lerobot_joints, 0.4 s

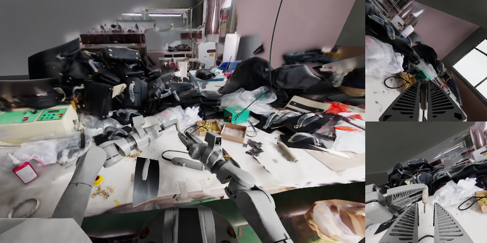R joints -99 -2 -12 -114 19 -17 15, 340 18 162, 86 51 -4, 47 -81 -35, 37. L joints 78 13 -5 -96 -56 46 -24, 408 63 190, 72 -70 -4, -44 -49 75, 17. Base. Camera -238 23 581, 86 0 -51, 0 -100 -1
{"right_j1.pos": -99.0, "right_j2.pos": -2.3, "right_j3.pos": -11.5, "right_j4.pos": -113.6, "right_j5.pos": 19.0, "right_j6.pos": -16.8, "right_j7.pos": 14.6, "right_grip.pos": 31, "left_j1.pos": 77.8, "left_j2.pos": 12.7, "left_j3.pos": -5.4, "left_j4.pos": -95.7, "left_j5.pos": -55.6, "left_j6.pos": 45.5, "left_j7.pos": -24.3, "left_grip.pos": 14, "forward.pos": 0.0, "left.pos": 0.0, "turn_left.pos": 0.0}

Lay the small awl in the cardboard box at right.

{"right_j1.pos": -99.0, "right_j2.pos": -2.2, "right_j3.pos": -11.6, "right_j4.pos": -113.6, "right_j5.pos": 18.9, "right_j6.pos": -16.8, "right_j7.pos": 14.6, "right_grip.pos": 31, "left_j1.pos": 77.8, "left_j2.pos": 12.6, "left_j3.pos": -5.2, "left_j4.pos": -95.5, "left_j5.pos": -55.4, "left_j6.pos": 45.2, "left_j7.pos": -24.2, "left_grip.pos": 8, "forward.pos": 0.0, "left.pos": 0.0, "turn_left.pos": 0.0}
